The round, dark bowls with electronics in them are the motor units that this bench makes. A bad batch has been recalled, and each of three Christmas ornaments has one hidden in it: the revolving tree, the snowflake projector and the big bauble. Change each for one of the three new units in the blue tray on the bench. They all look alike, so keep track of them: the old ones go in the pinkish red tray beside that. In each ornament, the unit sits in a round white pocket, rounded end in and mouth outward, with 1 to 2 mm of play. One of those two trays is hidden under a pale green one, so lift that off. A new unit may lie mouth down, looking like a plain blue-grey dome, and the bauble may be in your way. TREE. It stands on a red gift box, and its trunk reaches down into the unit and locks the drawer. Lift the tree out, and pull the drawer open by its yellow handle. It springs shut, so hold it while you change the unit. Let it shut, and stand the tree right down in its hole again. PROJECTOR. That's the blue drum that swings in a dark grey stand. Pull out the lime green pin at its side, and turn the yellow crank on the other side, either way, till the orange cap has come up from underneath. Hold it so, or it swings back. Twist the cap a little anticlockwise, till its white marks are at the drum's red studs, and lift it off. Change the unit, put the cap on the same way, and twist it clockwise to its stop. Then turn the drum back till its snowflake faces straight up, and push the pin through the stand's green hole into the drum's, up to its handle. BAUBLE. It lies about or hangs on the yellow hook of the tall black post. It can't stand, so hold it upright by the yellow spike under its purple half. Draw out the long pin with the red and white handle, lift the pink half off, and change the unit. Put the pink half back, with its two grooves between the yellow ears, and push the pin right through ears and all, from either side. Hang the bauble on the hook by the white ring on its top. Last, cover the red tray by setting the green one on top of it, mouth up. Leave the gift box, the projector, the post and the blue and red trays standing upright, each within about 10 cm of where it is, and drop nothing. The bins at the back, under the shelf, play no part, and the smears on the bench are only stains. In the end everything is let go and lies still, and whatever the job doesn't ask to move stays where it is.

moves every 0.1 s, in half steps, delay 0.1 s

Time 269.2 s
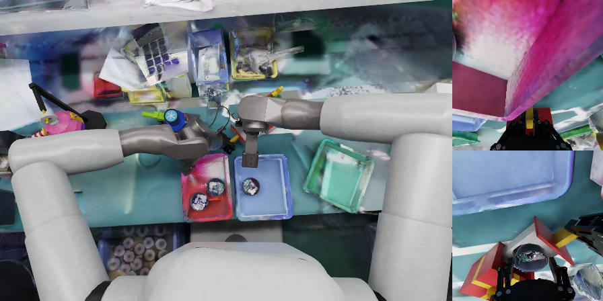C574 R520707330503596526401500510065e580597287 L502710315533591525439501579012e410618276

L485512489
L485512489
L485512489
L485512489
L485512489
L485512489
L485512489
L485512489
R501474494 L485512489
R501448487 L485512489
R503422495497510510500 L485512489
R506412501493518519500 L485512489
R512414507490524524505 L485512489
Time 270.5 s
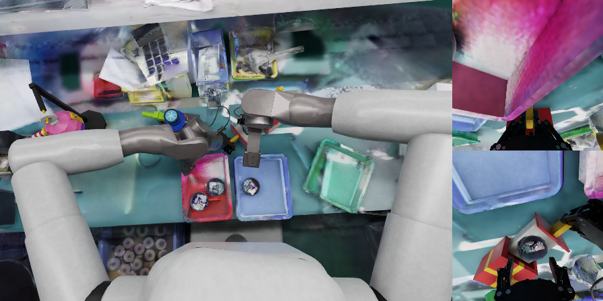C574 R522696328501597524401498516066e585593285 L502710315533591525439501579012e410618276

R516418509489528526505 L485512489
R520424517490530524500 L485512489
R522428518490528524500 L485512489
R524434519490528524500 L485512489
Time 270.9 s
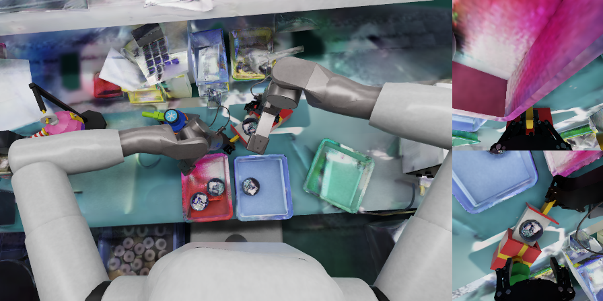C574 R526681330489598516408484536070e597588279 L502710315533591525439501579012e410618276

R526436520490530522500 L485512489
R524442519490530522500 L485512489
R525446521490530522500 L485512489
R527454521488530521500 L485512489
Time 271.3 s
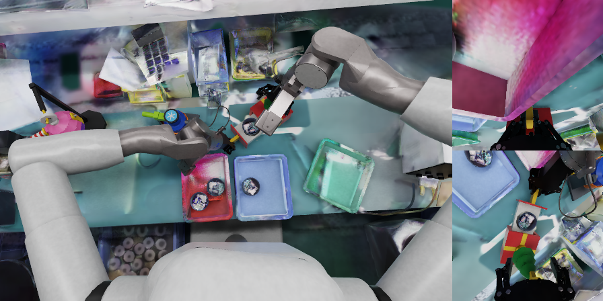C574 R532670333478597511422475557070e606587273 L502710315533591525439501579012e410618276

R525458521488530521500e521490480 L485512489
R523464520488530521500e517490482 L485512489
R526470522487532518500 L485512489
R526478520487530518500 L485512489
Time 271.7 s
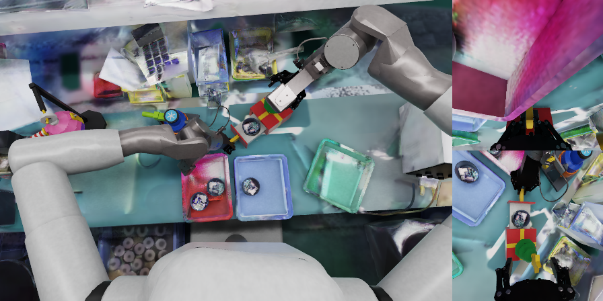C574 R538663336467594508440472575070e611587270 L502710315533591525439501579012e410618276

R520484517487526518500 L485512489
R513492510490518513500 L485512489
R512498511490520513500 L485512489
R514498513485526517500e506500494 L485512489
